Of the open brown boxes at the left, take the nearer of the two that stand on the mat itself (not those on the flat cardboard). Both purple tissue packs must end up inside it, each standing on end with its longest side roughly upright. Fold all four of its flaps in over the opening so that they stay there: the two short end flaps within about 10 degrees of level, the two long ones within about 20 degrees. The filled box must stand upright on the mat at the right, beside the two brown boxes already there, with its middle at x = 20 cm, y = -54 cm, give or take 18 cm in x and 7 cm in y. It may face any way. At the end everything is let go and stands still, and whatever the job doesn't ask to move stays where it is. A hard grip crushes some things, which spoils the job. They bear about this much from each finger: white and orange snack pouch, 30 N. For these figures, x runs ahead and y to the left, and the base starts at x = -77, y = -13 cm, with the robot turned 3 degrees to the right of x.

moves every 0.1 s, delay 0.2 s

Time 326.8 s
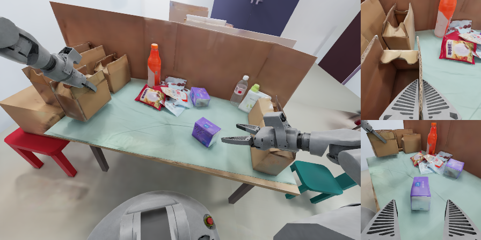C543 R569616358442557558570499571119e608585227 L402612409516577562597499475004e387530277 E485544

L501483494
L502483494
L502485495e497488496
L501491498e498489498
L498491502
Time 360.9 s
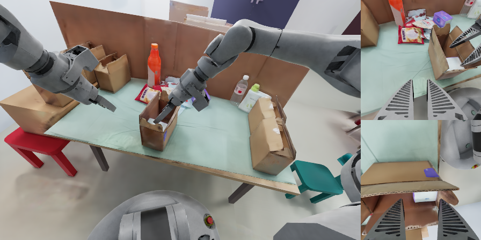C543 R490609364449586506471489405086e598531319 L442595357524583550590500456034e386484252 E485545

R507483501506499498500
R506484502506499498500
R507484501504499499534
R507484500501500500534
R508483502500500500517
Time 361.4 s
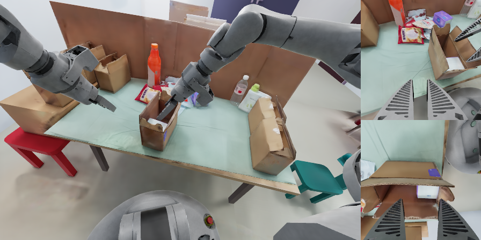C543 R493603364452587513474500403094e600527317 L442595357524583550590500456034e386484252 E485545

R508483501
R508483503e506486495
R508484502e506486494
R505480502
R503488500490520504500
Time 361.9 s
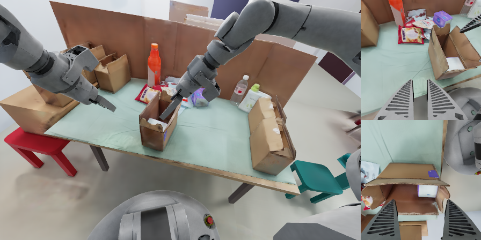C543 R497596364453587513474501403118e602523316 L442595357524583550590500456034e386484252 E485545

R503496500479539506500
R504499502472550506500
R505501502469554506500e506493494
R504497505476544505500e506492494
R506495506473550505500e510495490
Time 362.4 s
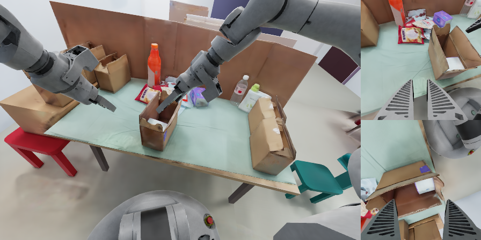C543 R496594363451586513443479420118e604521314 L442595357524583550590500456034e386484252 E485545

R506495507471554506500
R506497505469556506500
R505498504470554506500
R503497504473550507500
R502498503475548507500
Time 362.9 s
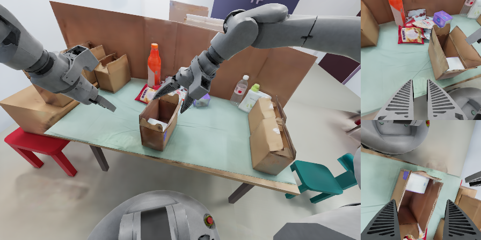C543 R496593365452587512413451503118e608521310 L442595357524583550590500456034e386484252 E485545

R503499502475547506500
R503499502475546506500
R501497504476546506500
R501498503476546505500
R503501502475546505500
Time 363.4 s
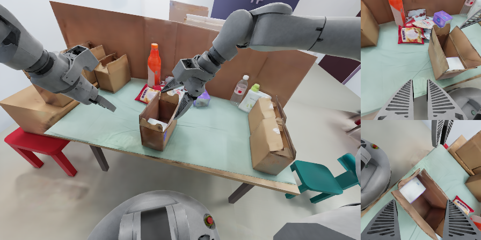C543 R496592367451586512461466586118e609520309 L442595357524583550590500456034e386484252 E485545

R504503502474546505500
R504503501484529503500
R504502500493513500500e495505505
hold
R500502499
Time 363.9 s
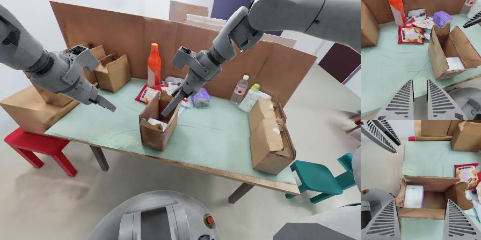C543 R498592368451586513524499597118e605519313 L442595357524583550590500456034e386484252 E485545

hold
R499499502
hold
hold
hold
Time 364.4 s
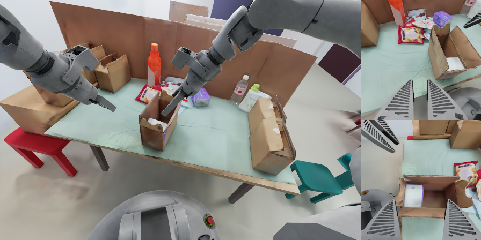C543 R498593368452586513526500597118e604521314 L442595357524583550590500456034e386484252 E485545

R498499504500501501500e500502500
R493499513501503504500e500508500
R488500525503506507500e501517500
R487502537504510510500e502525499
R491505547504514512500e504531497
R500508557504518513500e505535494
R514512565504522513500e507537490
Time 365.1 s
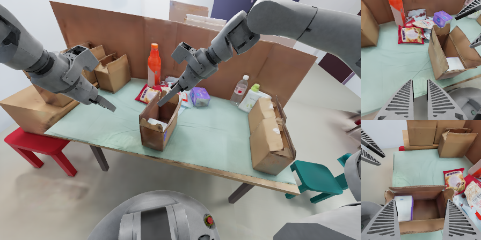C543 R493590382444579525536496593118e604527314 L442595357524583550590500456034e386484252 E485545

R532516569504525512500e508538487
R550521569503528510500e509537483
R567529564502529508500e510534481
R579532555502529505500e511530479
R587533545501528503500e511526478
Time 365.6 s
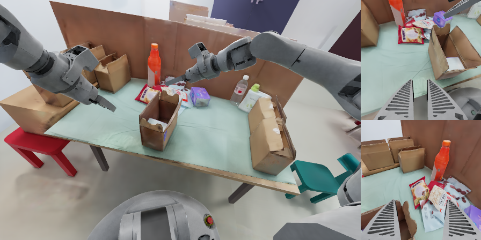C543 R509591418447562558573498569118e607544309 L442595357524583550590500456034e386484252 E485545

R585532533501526502500e510521480
R577530521500522501500e509516482
R560523511500516500500e507511486
R538516505499510500500e504506491
R515509500499504500500e502502496
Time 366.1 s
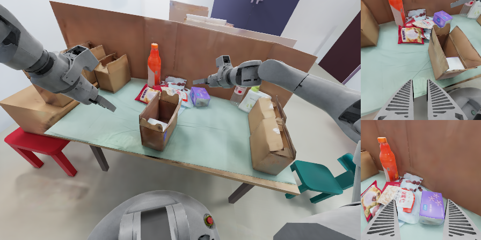C543 R552602438478556579596499528118e612554300 L442595357524583550590500456034e386484252 E485545

R503502500
hold
hold
hold
R500506501
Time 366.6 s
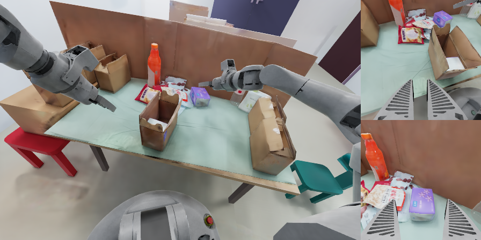C543 R556604438480557580597499525118e612556298 L442595357524583550590500456034e386484252 E485545

R500512501
R500516501
R499517501
R499516501
R499516501
R499516502
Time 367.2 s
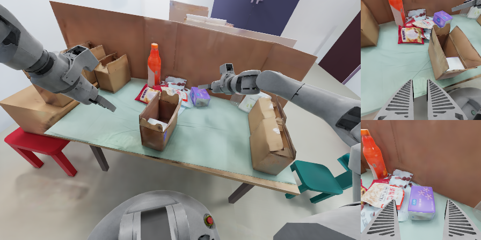C543 R556610439481557580597499524118e611558298 L442595357524583550590500456034e386484252 E485545

R498517502
R498516501500501500500
R499516501e494512499
R499517501e494513499
R499520499
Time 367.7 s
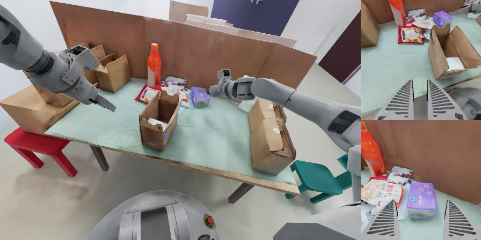C543 R556617440482556581597499523118e610562298 L442595357524583550590500456034e386484252 E485545

R498517500
R499514502
R498516501
R499517501
R499517501
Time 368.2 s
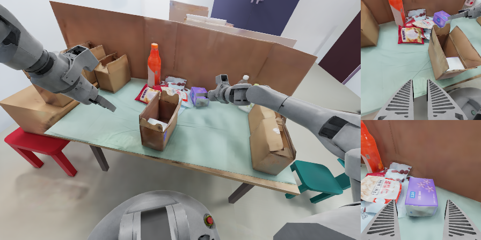C543 R556624441482557580597499523118e607565298 L442595357524583550590500456034e386484252 E485545

R499516501
R498516501500501500500
R498516501
R499516501
R498513506
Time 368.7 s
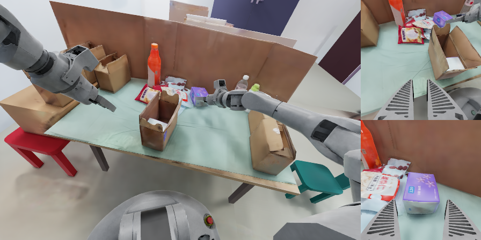C543 R556632442482557580598499522118e604569298 L442595357524583550590500456034e386484252 E485545

R496511509
R495507512
R495506513
R494506513
R494506513
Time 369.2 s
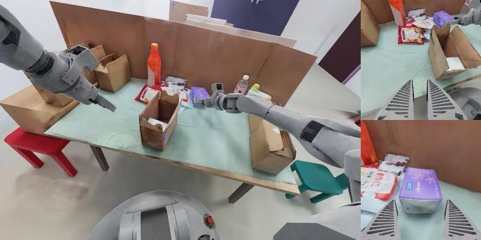C543 R555638445483557580598499522118e600572300 L442595357524583550590500456034e386484252 E485545

R494506513
R495503510
R496500506500499500460
R498498503500499500460
R499499501500500500460
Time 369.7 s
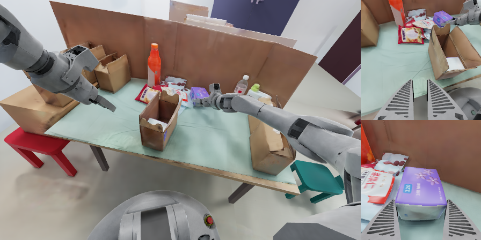C543 R554642450483557580598499522112e594574304 L442595357524583550590500456034e386484252 E485545

R499500500500500500460
R499500500500500500460
R499494499
R499488498
R501483499
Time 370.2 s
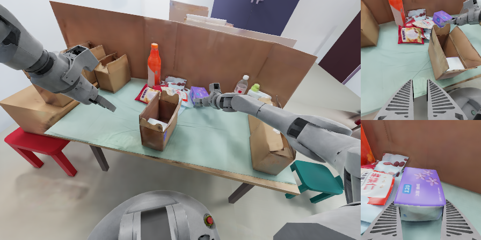C543 R554641450482557580598499522106e594573304 L442595357524583550590500456034e386484252 E485545

R502481500
R502482500
R502484500
R502483500
R502482500
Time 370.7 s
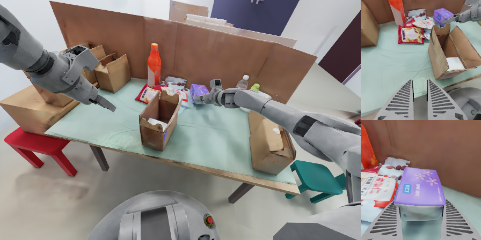C543 R553635449482557580597499522105e597571304 L442595357524583550590500456034e386484252 E485545

R502482500
R501482499
R501482499
R502482500
R502482500
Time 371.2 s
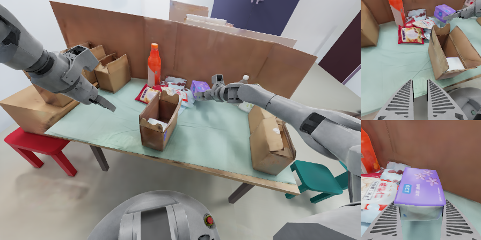C543 R554628448482557580597499522105e600568304 L442595357524583550590500456034e386484252 E485545

R501484500
R501490500
R501495501
R501496501
R501496501
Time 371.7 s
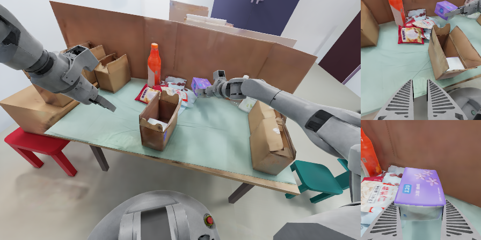C543 R554622448482557580597499522105e601566304 L442595357524583550590500456034e386484252 E485545

R501497501
R501497501
R500498501
hold
hold
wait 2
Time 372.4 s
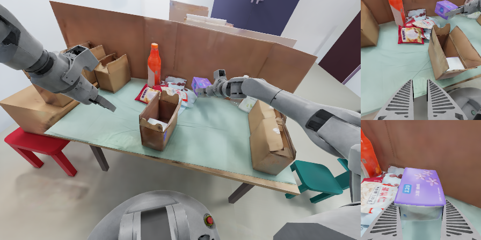C543 R554621448482557580598499522105e601565304 L442595357524583550590500456034e386484252 E485545

R496498500500499500490e500499501
R484492500500495500490e499496504
R466485498501491501490e498491507
R451476496502487501490e497487511
R439465495502484501490e496482514
R433459490502481500490e495476517
R428454483502479500490e495472518
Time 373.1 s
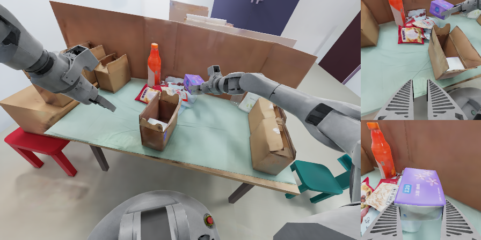C544 R539615447470557577593501536105e601562307 L442595357524583550590500456034e386484252 E485545

R429451477503478499490e496468517
R433451469502477498490e496464516
R440452462501476496490e497460515
R451454458501477495490e498457512
R463458455501479494490e500455508
